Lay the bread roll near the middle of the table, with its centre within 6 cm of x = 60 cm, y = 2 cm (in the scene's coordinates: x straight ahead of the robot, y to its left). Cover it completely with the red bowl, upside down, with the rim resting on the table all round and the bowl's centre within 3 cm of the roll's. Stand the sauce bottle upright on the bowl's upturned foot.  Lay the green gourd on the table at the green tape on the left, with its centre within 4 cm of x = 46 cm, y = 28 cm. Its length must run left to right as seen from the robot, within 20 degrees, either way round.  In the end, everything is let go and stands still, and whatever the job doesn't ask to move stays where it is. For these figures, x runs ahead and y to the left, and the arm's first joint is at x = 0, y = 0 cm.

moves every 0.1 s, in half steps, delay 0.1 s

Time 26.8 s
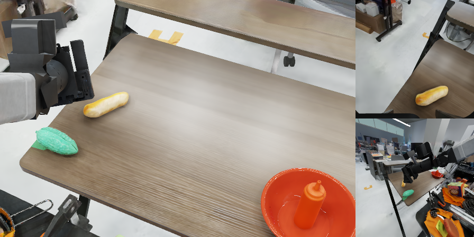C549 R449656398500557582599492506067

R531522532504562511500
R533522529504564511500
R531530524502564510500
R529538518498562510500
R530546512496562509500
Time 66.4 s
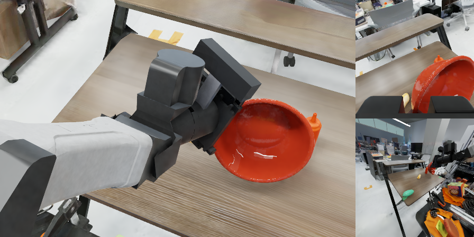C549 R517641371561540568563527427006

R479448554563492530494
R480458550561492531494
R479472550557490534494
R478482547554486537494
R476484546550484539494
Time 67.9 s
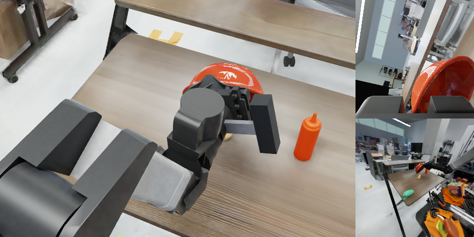C549 R512641395537507593521597484005

R492498516544476534494
R491490509537478529494
R488484506531480519494
R487482505523482513494
R487488505518486509494
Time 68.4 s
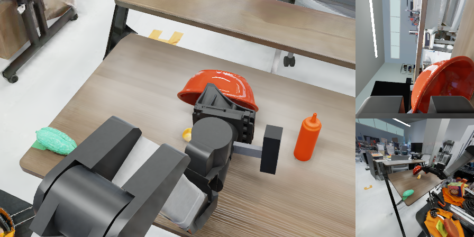C549 R513646397530498595505600501005

R488492503514488507494
R490496502513488506494
R490498502511490505494
R490502502507490503494
R491506500505492504494
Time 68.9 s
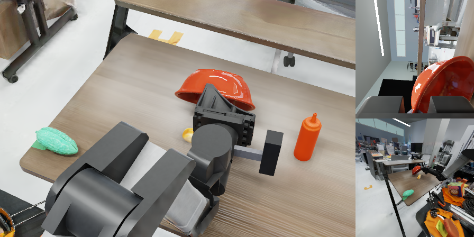C549 R512647397528493596503600506005

R491506500505492504494
R491504500503492504494
R493504501503492504494
R493504501502492505494
R493504501502492505494
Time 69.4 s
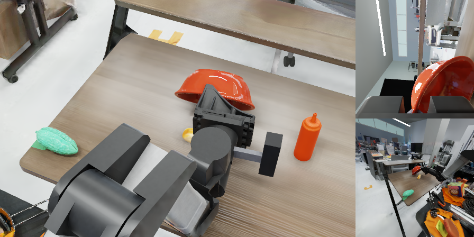C549 R512647397528492596503600507005

R491504500500492504494
R493504501501492503494
R493502501501494503494
R495502502
R496502500
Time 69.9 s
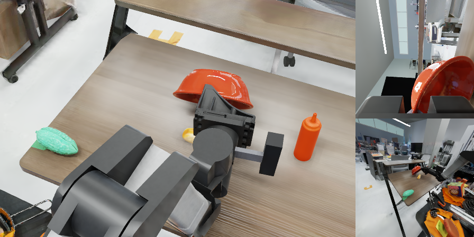C549 R512647397525492596501600508005

hold
hold
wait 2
R499502497496500500514
R498502495490500502508
R497510488478502505522
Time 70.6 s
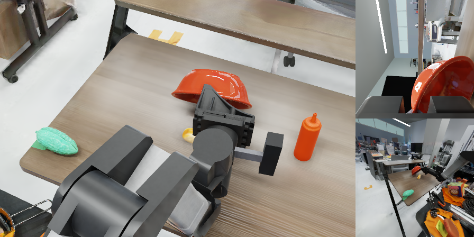C549 R511648397524492597500600508019

R497516483468502507509
R499516479458502509526
R502510481455502507514
R501518479453500506524
R501532474450500507512
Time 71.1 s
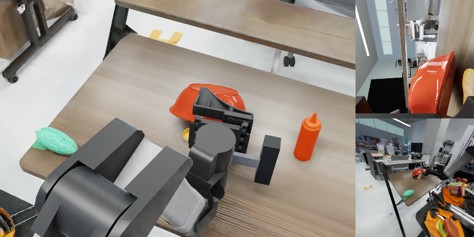C549 R510653395524514596493599487051

R499550473449500509518
R497560470448502511508
R498558472454502509510
R500542476460502505500
R505520485471502501500
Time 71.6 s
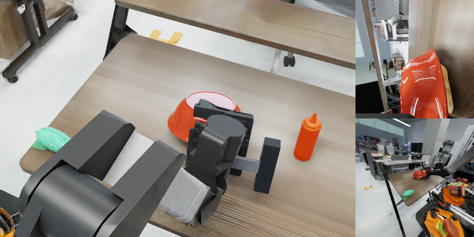C549 R508666390521542588486591461072

R509502491479502499500
R509492495486502496500
R507490494489500495500
R507490494491500496500
R508488497494500495500
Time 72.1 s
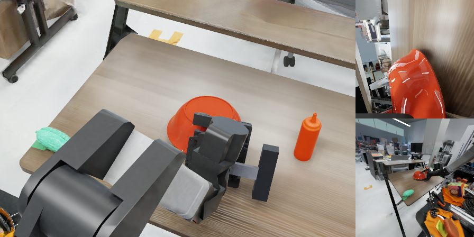C549 R508671388520551584484586452072

R510488498494502495500
R510486498496502494500
R510486498496502494500
R509484500498500495500
R509484500
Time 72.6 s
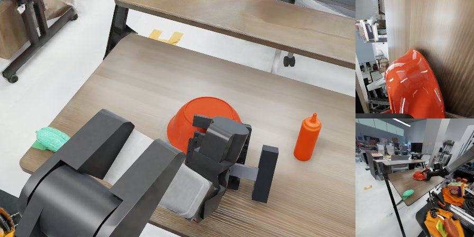C549 R508671388520552583484585451072

R509482500
R509484500
R507484499
R507484499
R507484499
R506484501
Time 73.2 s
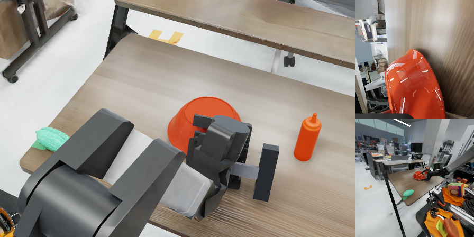C549 R508671387520553582485585449072

R504486502
R501490503
R499496502
hold
hold
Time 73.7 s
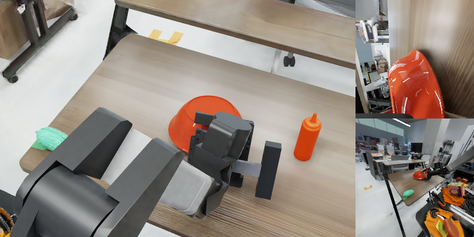C549 R509669387521553583486585449072

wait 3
R496500494
R496500489
R492500474
R488500459
R486500449490500502500
R488496450485500504500
R491478458479498501500
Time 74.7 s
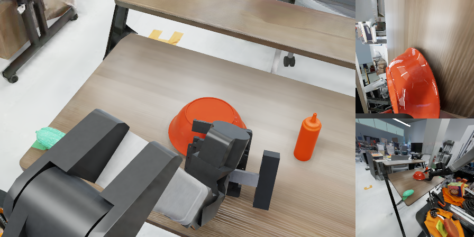C549 R508668381521555581485584448072

R491470458478496500500
R505474462474492490500
R517484464470490479500
R531502468465486470500
R540504472464484463500
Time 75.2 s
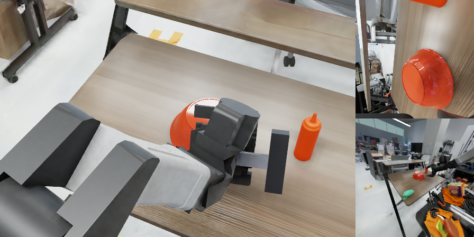C549 R511657378525558578496580441072

R545504475464482459500
R548502474465482457500
R551504476466482455500
R554506475466480455500
R556512476466480455496
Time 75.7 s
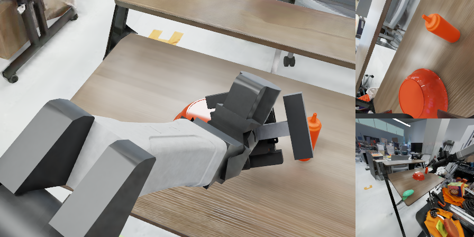C549 R522652377534560572525568431072

R559520477466480455500
R558532476463482456495
R558546476462482458500
R558560476460482459500
R559572475457482460500
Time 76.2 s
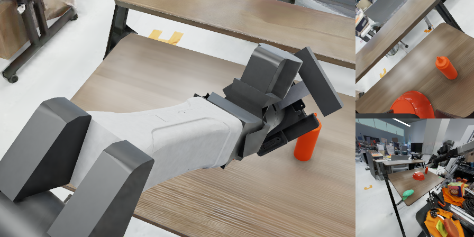C549 R535645377546554570552548429067

R559576475457482460500
R556574476460484463500
R541568480468486474500
R535564483473488478500
R531562486476490480500
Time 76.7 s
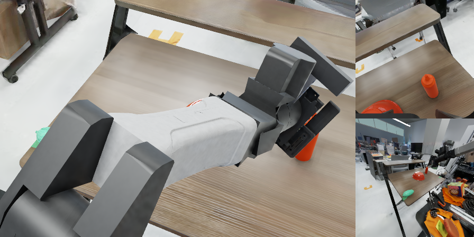C549 R545649374552554566567522429067

R531560490480490482500
R528558493482492482500
R527554495485492486500
R524554496486494487500
R524552496486494487500
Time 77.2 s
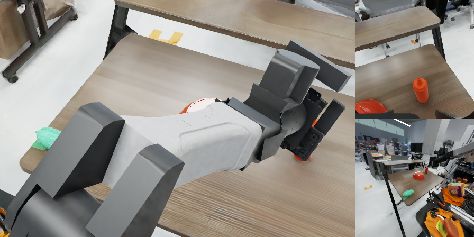C549 R549651373555552565572509432067

R522554495486496487500
R518554495488496492500
R513552495490498498500
R508550497491498500500
R506548496493500501500
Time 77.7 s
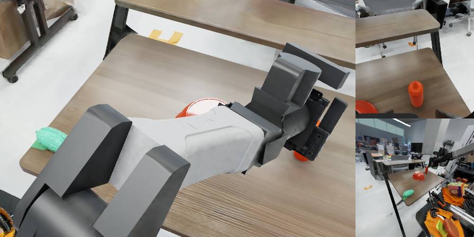C549 R552652373557550565574503433067

R504548497492500503500
R502550496494500504500
R501548494493500506500
R499534493494500504500
R500514496
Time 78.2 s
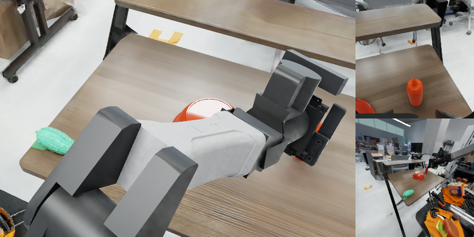C549 R552658372556553564574502433067

hold
R498496499
R498496499
R498496499
R498496499
R498496499
R498496499
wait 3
R504502506
R507506512
R518516526
R528530540
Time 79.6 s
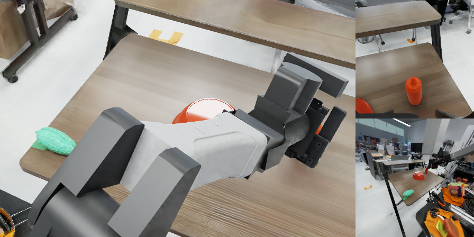C549 R554656374557551564574501433067

R527552542
R519566534495498506500
R507562517492498507500
R505554513492498507500
R504544515495498506500
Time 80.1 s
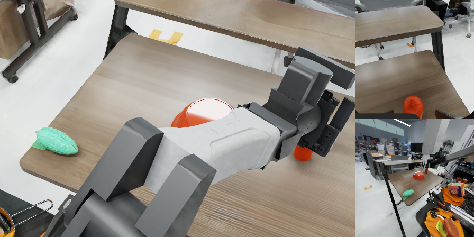C549 R560662380557551564574501433067

R506536520
R500534513
R498538510496498505500
R498542510495498506500
R501542512496498505500
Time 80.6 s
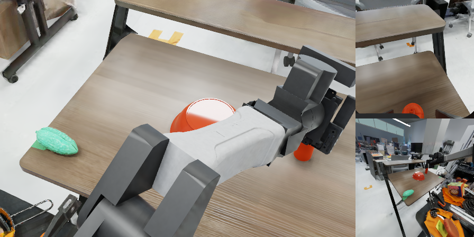C549 R562662383557550565574501433067

R499542511496498505500
R497542507496498505500
R497540507496498505500
R496536505496498505500
R494532504496498505500
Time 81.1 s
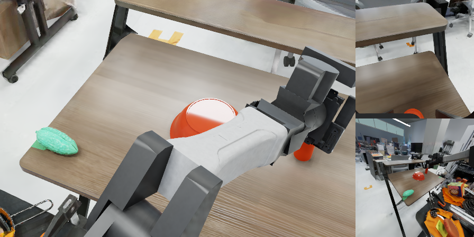C549 R564664385557551564574501433067

R492530503496498505500
R492530503
R492532503
R490534502496498505500
R493530501
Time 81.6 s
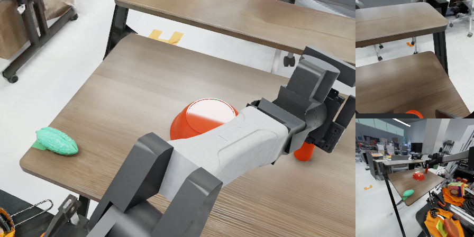C549 R564666385557551564574501433067

R494520499
R497504501
R501492503
R503488504
R503488504
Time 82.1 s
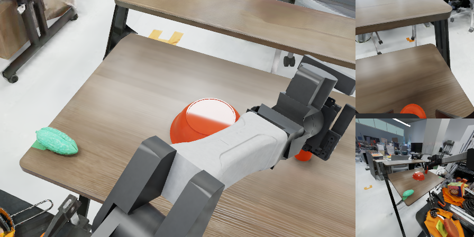C549 R563670384556554563574501433067

R501490503
R501492503
R501494503
R502494501
R502494501
R502494501
R502494501503500499460
R501494503503500499460
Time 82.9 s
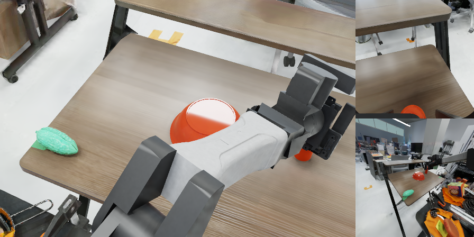C549 R563669384556554563574501433053

R499494502503500499460
R499494502503500499468
R500496500501500498470
R500496500500500500470
R500496500500500500470
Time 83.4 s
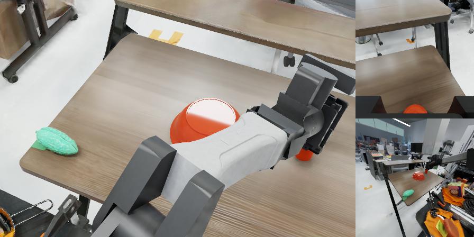C549 R563669384556553563574501433030

R498486499
R498476499
R494442499
R488408501
R471384506500494500490
R456370514503490499490
R439376522504486497490
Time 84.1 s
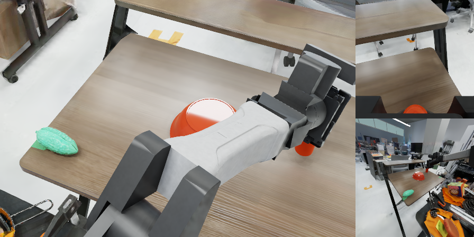C549 R562658384556553564575501434030

R421402522500482500490
R408440521496482503490
R404470516493482506490
R429494506490488506490
R429498509493488506490
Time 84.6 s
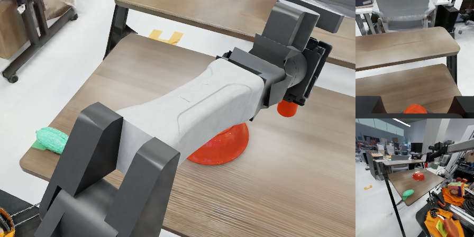C549 R547642390550551571581502442030

R427492509495488502490
R442490506495490502490
R435482516501488498490
R427478523504488497490
R441482516504490497490
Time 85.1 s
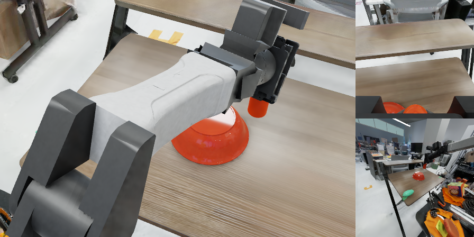C549 R535644390543555571585502447030

R438484524504490497490
R434488526506490496490
R450490516504492497490
R455504516504494497490
R465508517506496496490
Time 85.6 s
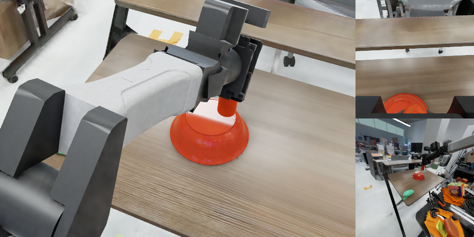C549 R522646394538555574589502454030

R470516512506498496490
R477510511
R485504513506500496490
R496498514506502496490
R499502511506502496490
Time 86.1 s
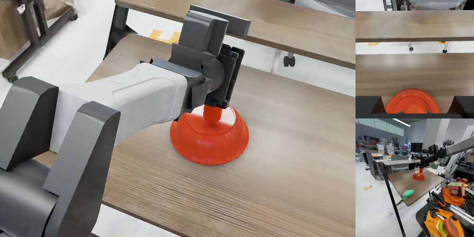C549 R517651395536554576590501456030

R499510506
R496520503
R496520503
R496520505
R497524505
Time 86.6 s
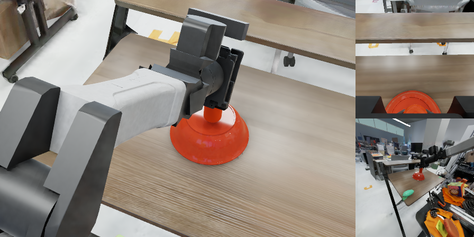C549 R518652395537552577590501456030

R496524505
R495526502
R495526502
R496528500
R496528500
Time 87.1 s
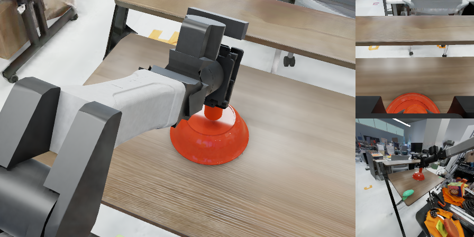C549 R518652396537551578590501456030

R496528500
R494528499
R496526498
R497522496
R499512497
hold
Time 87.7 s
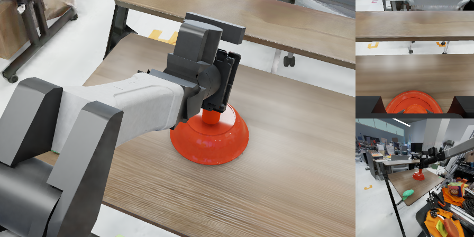C549 R517655396537553576590501455030

hold
R502496501
hold
hold
R502496501
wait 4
R500494500500500500535
R500490500500500500535
R501480498500500500533
R500470496500500500512
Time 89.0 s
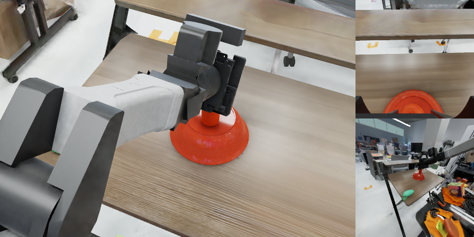C549 R517655396538553576589501455066

R496454489
R493436486
R492414480
R489394477
R486386469505500498500
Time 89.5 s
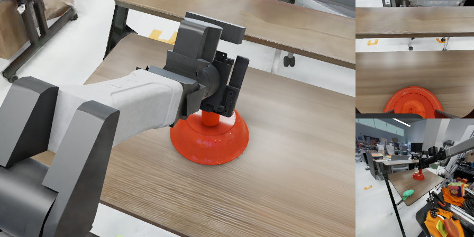C549 R516650394537554575589501455064

R482396463
R478416452
R473434445
R476458449
R480472459
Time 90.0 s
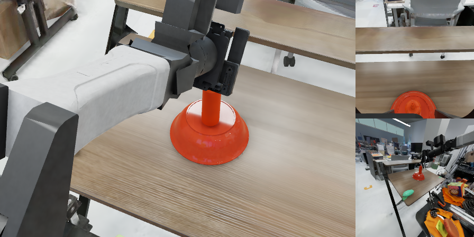C549 R513635388538552577589501455064

R484480468
R487486476
R490486480
R493480486
R493478486
